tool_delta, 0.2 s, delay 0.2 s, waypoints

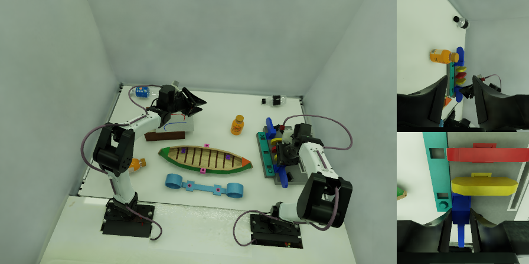R 401 860 420, -1 94 33, 100 0 2, 28. L 29 724 645, 73 32 60, 36 -93 5, 44. Camera 944, 2 83 56, 100 -2 0

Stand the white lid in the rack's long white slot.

R501500500499500501514 L572411418554509544499
